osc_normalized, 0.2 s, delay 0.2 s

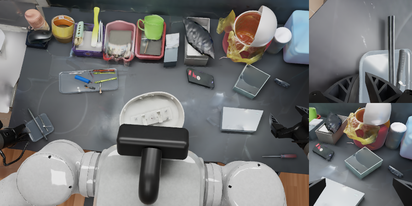R 253 -426 229, 76 28 -59, 35 -93 2, 89. L 142 524 16, 37 -22 -91, 56 -72 40, 18. Camera -2 -8 1165, 26 2 -96, 9 -100 0

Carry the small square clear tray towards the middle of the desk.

[0.000, 0.000, 0.000, 0.000, 0.000, 0.000, -0.98, -0.002, -0.002, -0.001, 0.000, 0.005, 0.005, 1.00]
